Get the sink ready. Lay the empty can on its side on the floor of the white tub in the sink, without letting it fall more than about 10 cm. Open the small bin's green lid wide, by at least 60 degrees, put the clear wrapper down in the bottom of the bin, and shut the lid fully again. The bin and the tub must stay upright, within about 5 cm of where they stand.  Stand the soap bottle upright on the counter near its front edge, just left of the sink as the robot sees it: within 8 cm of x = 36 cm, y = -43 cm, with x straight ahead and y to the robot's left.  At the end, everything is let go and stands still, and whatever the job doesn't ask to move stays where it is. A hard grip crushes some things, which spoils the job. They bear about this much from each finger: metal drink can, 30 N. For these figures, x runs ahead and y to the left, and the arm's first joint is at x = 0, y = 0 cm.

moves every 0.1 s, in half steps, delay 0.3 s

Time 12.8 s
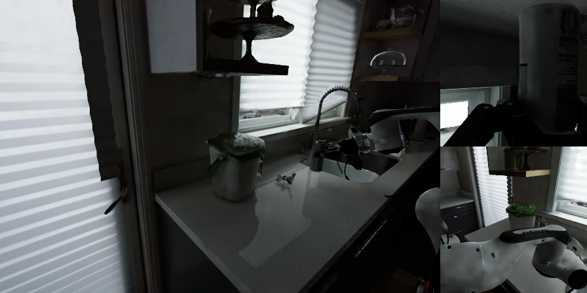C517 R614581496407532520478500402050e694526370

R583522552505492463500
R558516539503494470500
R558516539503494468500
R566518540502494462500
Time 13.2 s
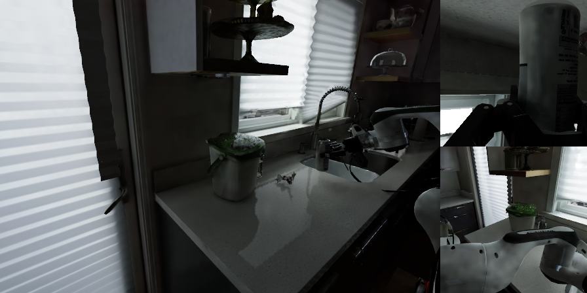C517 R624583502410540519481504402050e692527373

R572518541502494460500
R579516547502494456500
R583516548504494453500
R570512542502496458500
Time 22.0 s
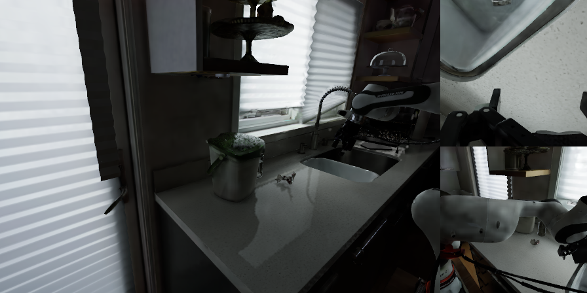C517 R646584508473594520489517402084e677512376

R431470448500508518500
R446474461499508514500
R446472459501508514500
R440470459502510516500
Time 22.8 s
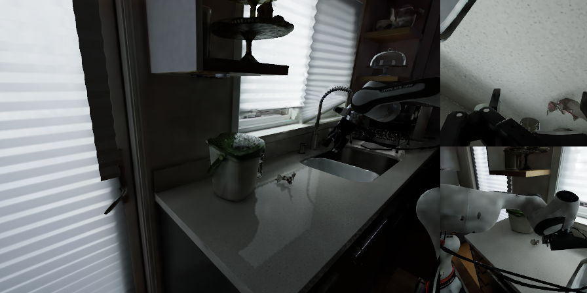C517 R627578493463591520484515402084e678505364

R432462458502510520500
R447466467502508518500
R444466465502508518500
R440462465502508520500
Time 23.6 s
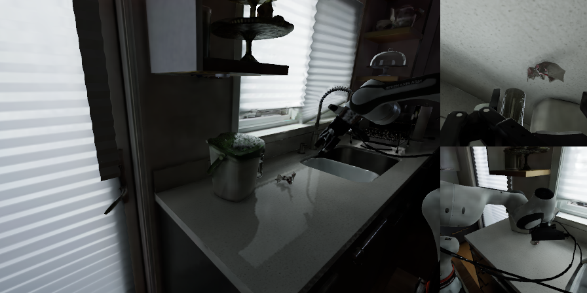C517 R608574479454586522477512403084e679501354

R428448457501508530500
R441450467502506526500
R440448465503506528500
R436446464503506530500
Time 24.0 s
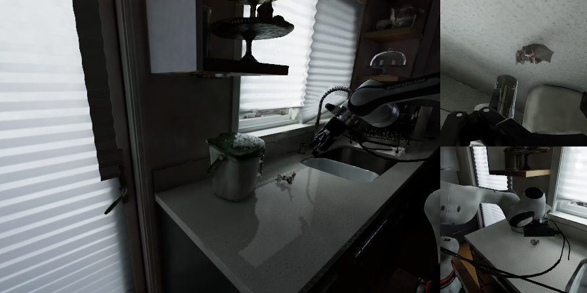C517 R599572472450583523474511404084e679500350

R428442457501506532500
R442446465501504528500
R442444463503504528500
R438442462503506528500
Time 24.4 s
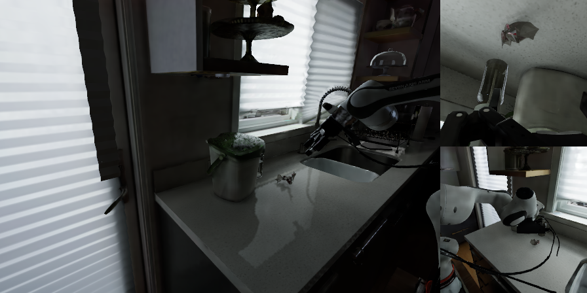C517 R589570466444579525471509405084e680500347

R429440454503506530500
R444444463500506526500
R444444463500506526500
R444442463501506528500
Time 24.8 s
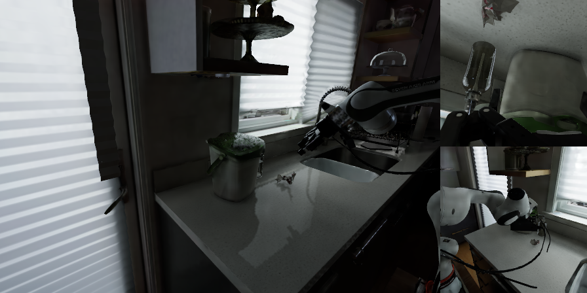C517 R579567459438574526469507405084e682501345

R442440463503506528500
R446442465502504526500
R455446472500504524500
R466448479500504522500
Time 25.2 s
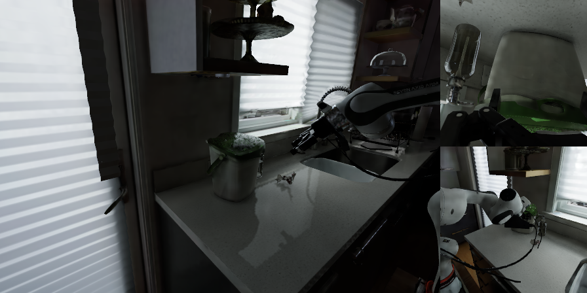C517 R570564453433569528466505406084e683502343

R470448485500504520500
R475450488500502520500
R479450492500502518500
R482450496500502518500
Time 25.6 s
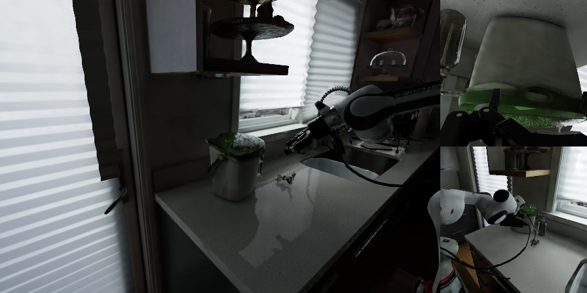C517 R563562447430565529465504407084e683502343

R480450496500502518500
R480450496500502518500
R480452496500502516500
R482452500500500516500
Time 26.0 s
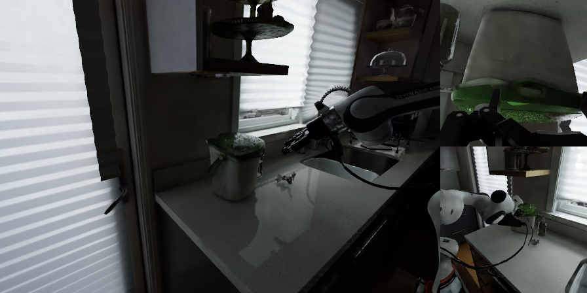C517 R560562445428563530464503407084e683502342

R486454503501500514500
R490454505501500514500
R491454507499500514500
R491456507499500512500
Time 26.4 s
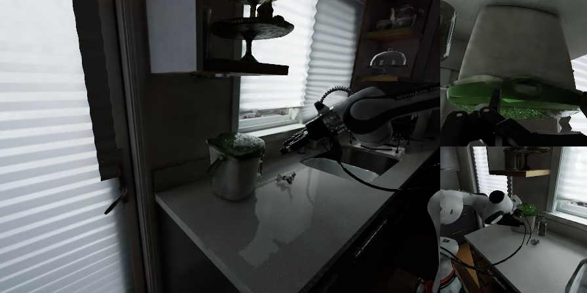C517 R559561444427562530463502407084e683502342

R493456507499500512500
R493460507501500510500
R495470507501500508500
R497482506
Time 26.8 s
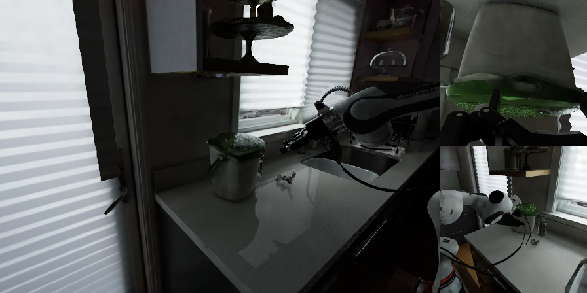C517 R558560443426560531463501407084e684502342

R498494504
hold
R500506502
R502506502
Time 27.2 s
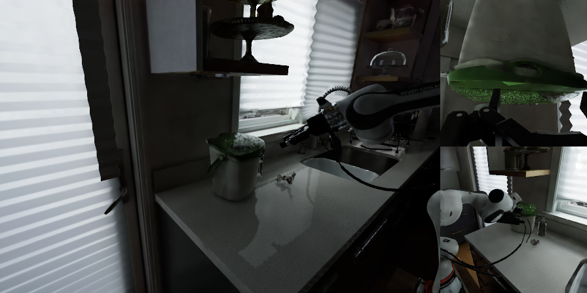C517 R557555444424557531463500407084e686504343

R502506504
R502506504
R502506504
R502506504
R502506502
R500504502
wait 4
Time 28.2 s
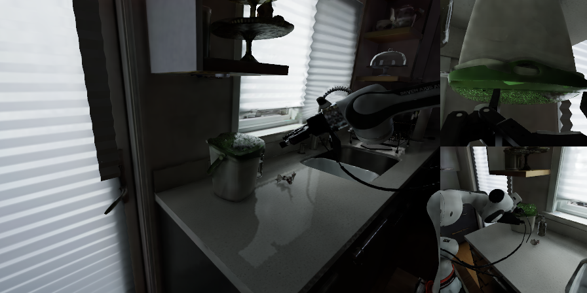C517 R557555444424557531462500407084e686504343

hold
hold
hold
R490528503500498502460
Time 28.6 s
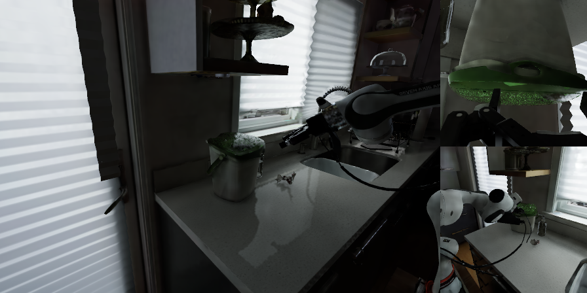C517 R557555444424557531462500407084e685504343

R481556508500498504460
R481554508500500504460
R473564509503500506460
R471572509505502506460
R473570507505502506460
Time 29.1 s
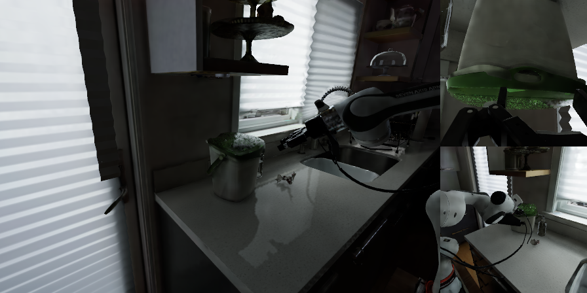C517 R556559445423557530464500407067e685504346

R465572511503502506460
R455570516503502508465
R465550513503502506474
R458532520502502504483
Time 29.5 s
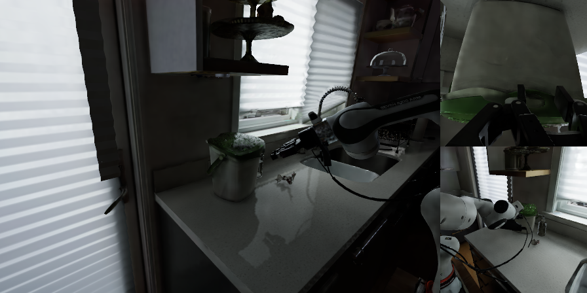C517 R552570447422556529464500407031e683505356

R454516528504504504492
R459496530504504502500
R464484525
R484470518
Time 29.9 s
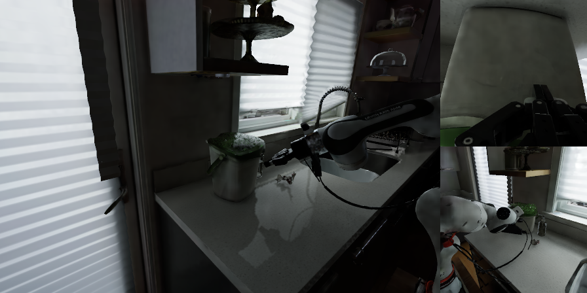C517 R546578448421554529465499406000e679507366

R499462512502506500500
R510458503
R518458494
R519452492498504502500
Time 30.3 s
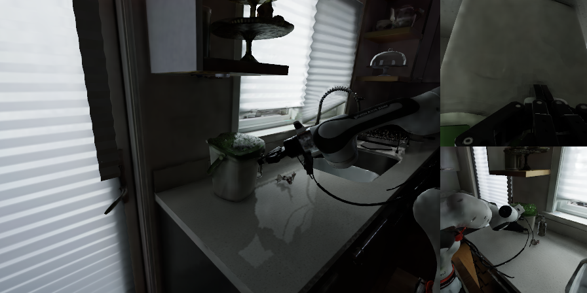C517 R541576452421553529466501406000e675506371

R517446492496504502500
R510436495499504506500
R504424496499504510500
R490396503502504520500
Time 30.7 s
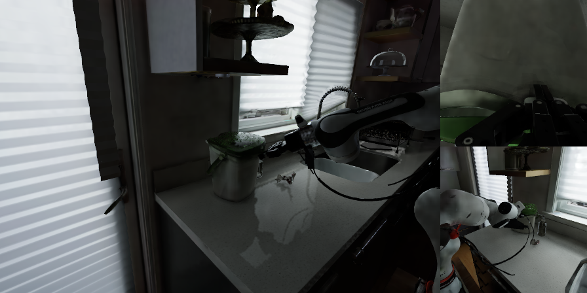C517 R541570452421553530465502406000e675505367

R480374504505502528500
R467352509508502537500
R455340514511500547500
R438342522513500555500
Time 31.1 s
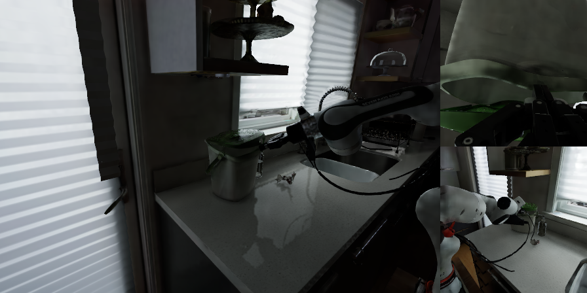C517 R541560453419549532464503407000e677504365

R424350527514500559500
R417392534511498549500
R415428538508498537500
R418452542507498529500
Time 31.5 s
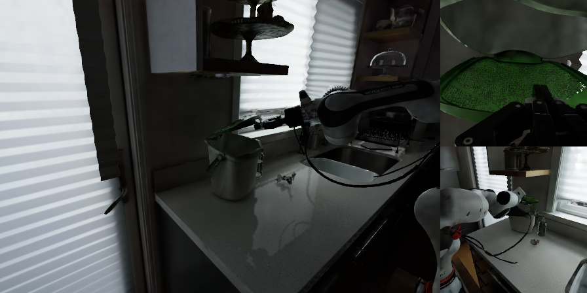C517 R534539456412531536463503407000e678508370

R443464534506498522500
R445482535503500514500
R443496538501500506500
R434506544
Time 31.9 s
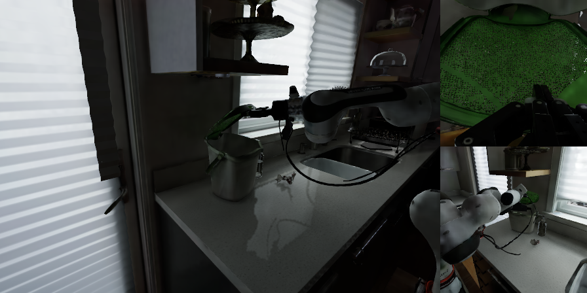C517 R520529461408515536464501407000e671515384

R445504535500502502500
R445512535500502498500
R449514535500504496500
R453516537499504494500
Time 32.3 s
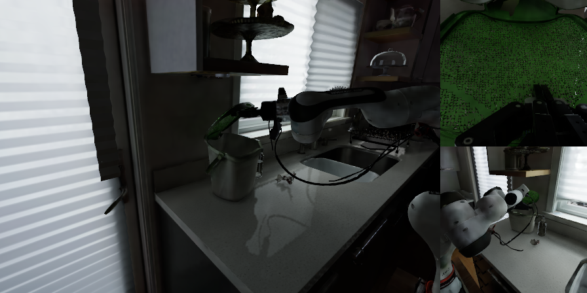C517 R511530466407514535465500406000e663518392

R459516532499504492500
R466510527499504494500
R474504525499504494500
R478502520497504494500
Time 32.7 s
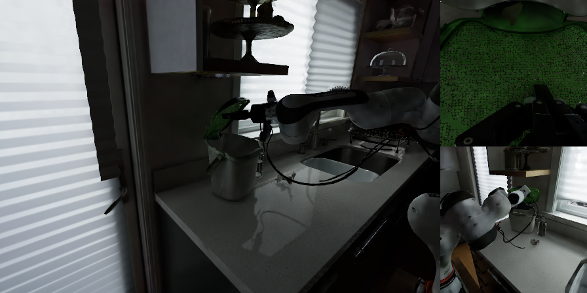C517 R503534470407516535465499406000e655519396

R482500518497502494500
R484500518
R486500517
R487502515498504496500
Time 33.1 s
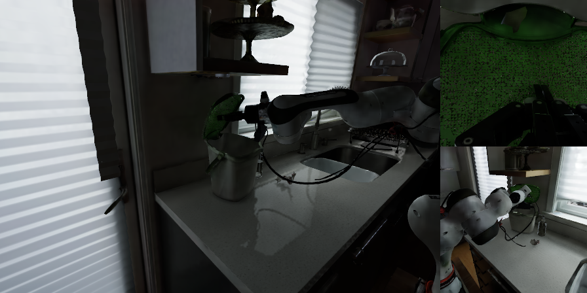C517 R498536472408518535465500406000e649518398

R487502515498504496500
R491500511
R497498508
R501498506
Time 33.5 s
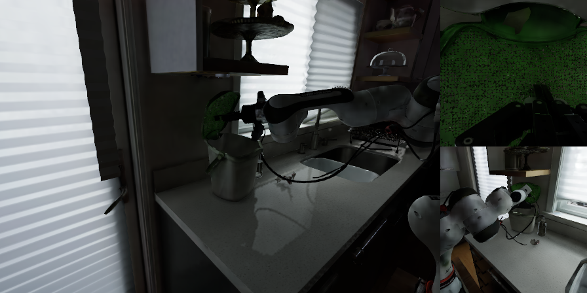C517 R495537474408519535465501406000e647518398

R503498506
R505498506
R505498506
R502498504
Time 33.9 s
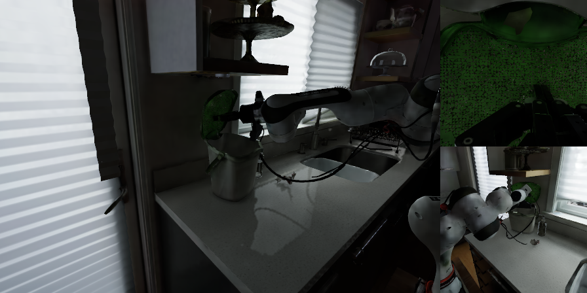C517 R494537474408520535465501406000e645517398

hold
hold
hold
hold
hold
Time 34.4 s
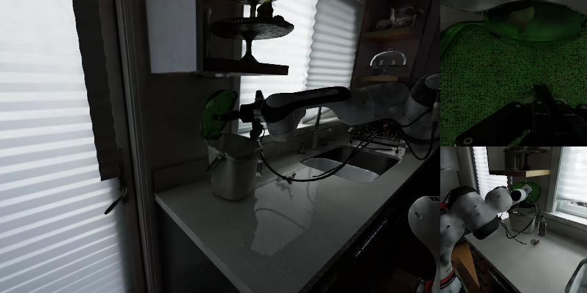C517 R495536475409521536464501407000e644516397

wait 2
R527502487498500498500
R552504473497500494500
R579506460495500490500
R598510449495500488500
R605512442495500486500
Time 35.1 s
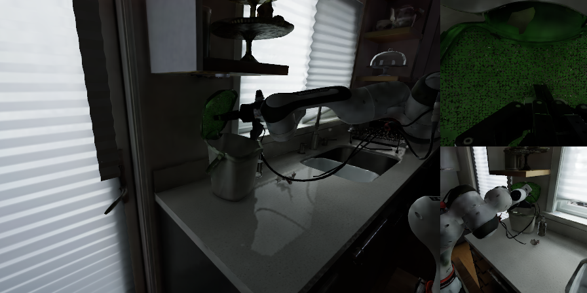C517 R495536475409521536463500407000e645515396

R605524446490504483540
R604532452488510481540
R601534460486514479540
R597540469486518477540
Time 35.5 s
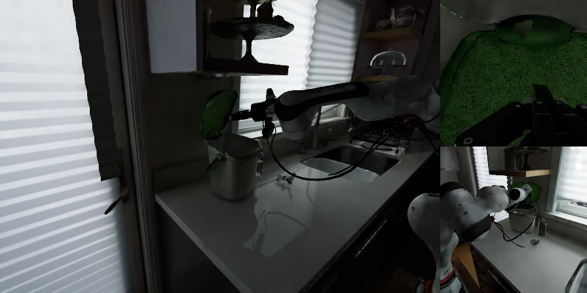C517 R507536472410526536462499407002e654510389

R598544479484522475540
R587544484484522477540
R587546488484522477540
R587548490484524477538
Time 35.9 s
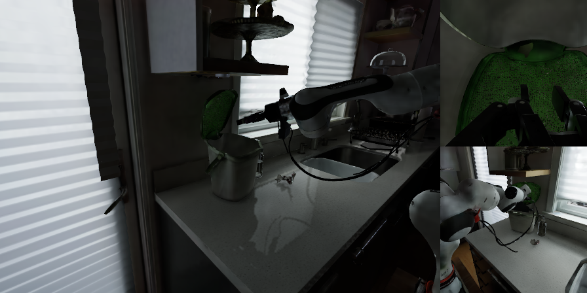C517 R522540469416536539456495410033e661503377

R583544490486522479530
R586546492484524477521
R586548492484524477512
R580546492486522479500
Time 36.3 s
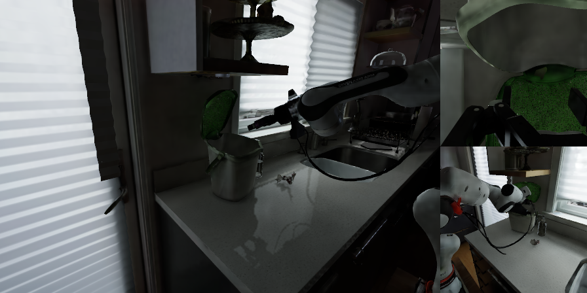C517 R535546469425548545445492417068e660495364

R580548492486522481500
R580552492484524481500
R575546491486522483500
R575548491486522481500
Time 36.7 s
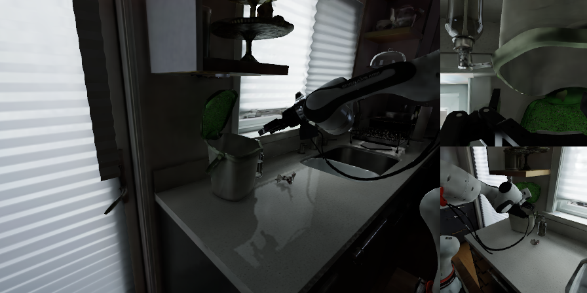C517 R547553469436560548435491425084e656489353

R577550491488522481500
R573546491488520481500
R575548491488520481500
R575548491488522481500
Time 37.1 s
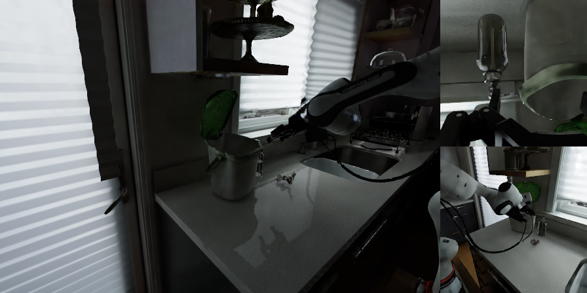C517 R558561470449570549425490435084e651486346

R571546491488520483500
R569546489488520483500
R561542490491518485500
R553534491493514487500
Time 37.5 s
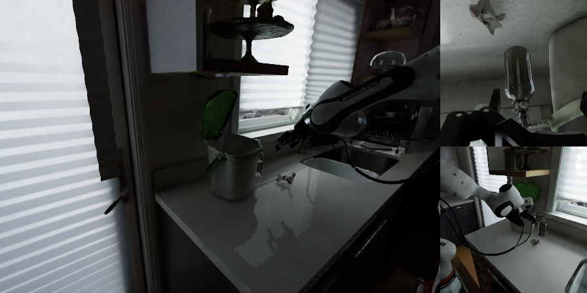C517 R570570470462579548416493446084e646485343

R545528490495512488500
R533516489497508490500
R525510490497506492500
R519506488499504494500
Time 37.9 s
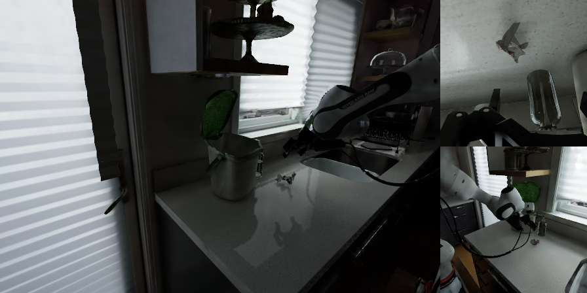C517 R580578471473585546410496456084e642484342

R517502490499502494500
R517500490
R515500491502502496500
R515498491502502496500
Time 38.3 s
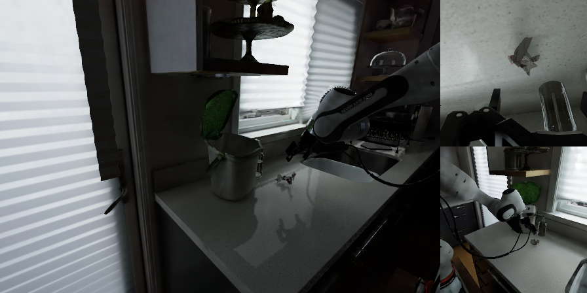C517 R584582471479587544408497461084e640484343

R515500489499502494500
R509496489
R505490489
R501486492
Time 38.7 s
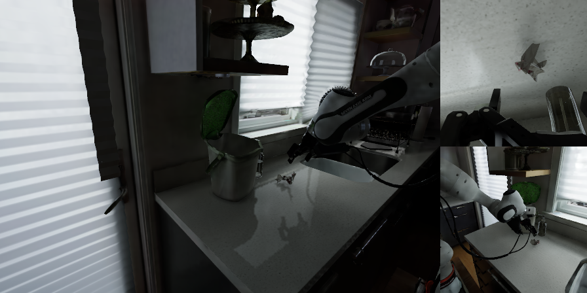C517 R587585471482588543407498464084e639484343

R499484492504496498500
R499484494506496499500
R499484494506496499500
R499484494
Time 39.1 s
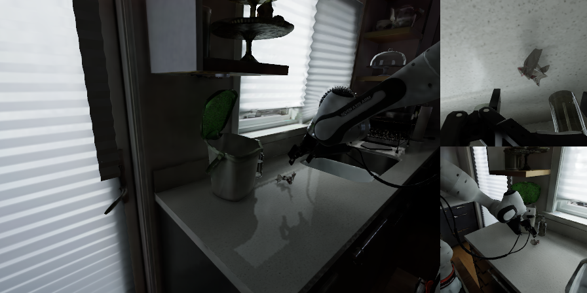C517 R588586470483589542406499465084e639484343

R499486492
R499488492
R499494492
R499498492
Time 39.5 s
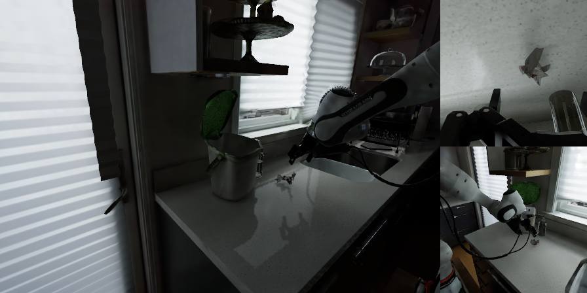C517 R588585470484589543407501464084e639484343

R499502494
hold
hold
hold
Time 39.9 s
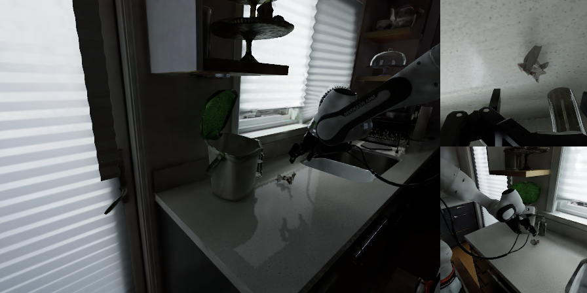C517 R588583469483588544407500463084e640484341

hold
hold
hold
hold
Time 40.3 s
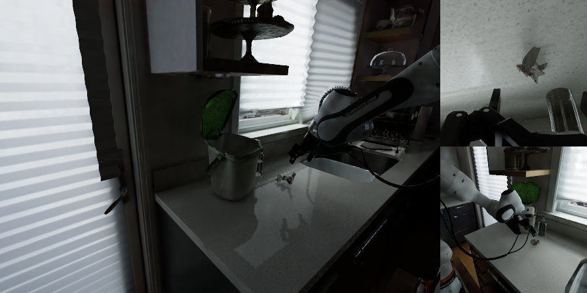C517 R587584469482588544407500463084e640484341

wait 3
R495520513
R492540523
R487568533
R482588542
R483572536
R484566540
R482558544
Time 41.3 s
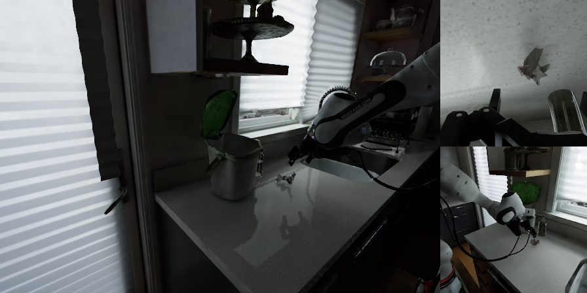C517 R587588471482588544407499464084e637484344

R482556546
R482558548
R484542540501498494500
R485526530501498494500
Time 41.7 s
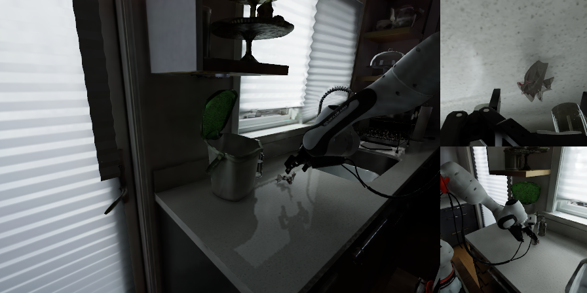C517 R586599474481588543407498464084e627486352

R486510523502498496460
R485500515502498500460
R485498511500498500460
R487498509500498500460
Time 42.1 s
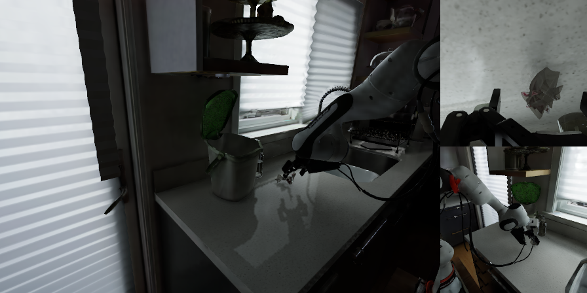C517 R585605478483589543407500464083e619488357

R489500507500498500460
R492504505500498500460
R496504502500498500460
R498502500498500500465
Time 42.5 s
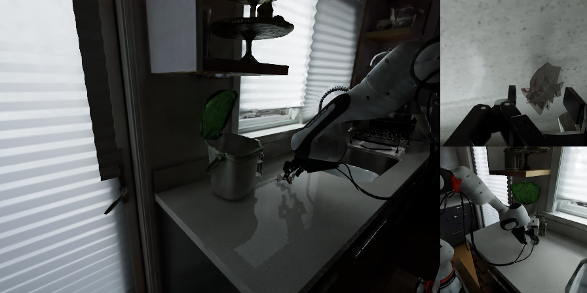C517 R584604479483588544407500464049e618488357

R500502498498500500473
R500502496498500500479
R502502496498500500479
R502502496498500500479
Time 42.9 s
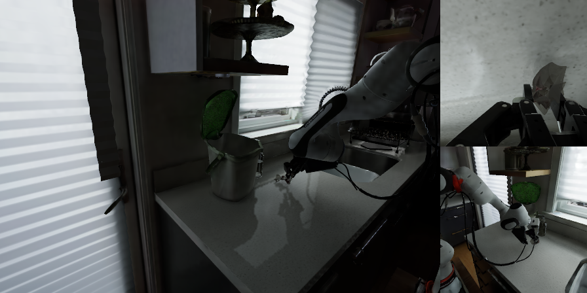C517 R583605480483588544407501463021e617489358

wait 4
R502474498
R502448498
R502410498
R500376496
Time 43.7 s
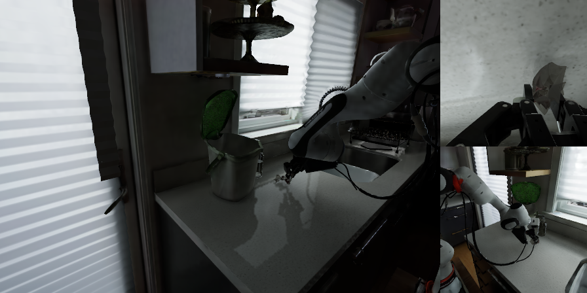C517 R583605480483588544407500463021e617488358

R499372492501502506490
R499380488501502508490
R501418488503500506490
R501452492
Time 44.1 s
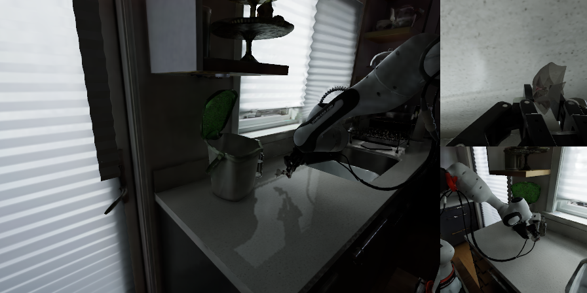C517 R583595481485589543407503463021e623487355

R503478494
R504490498
R504492498
R504492498
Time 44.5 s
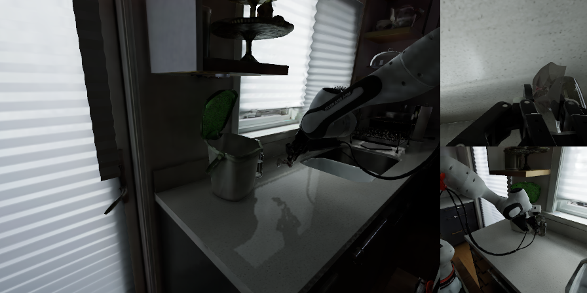C517 R583583480483589543407500462021e631485350

R504492498
R502494498
R502494496
R500498496
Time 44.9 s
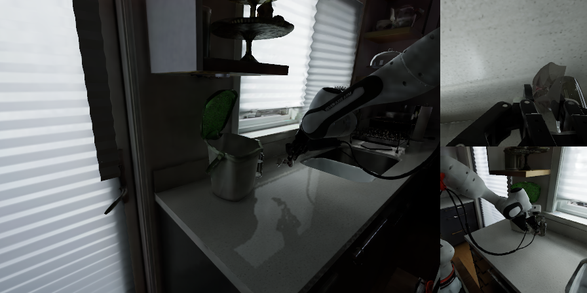C517 R583583480483589543407501463021e631485349

R500500496
hold
hold
hold
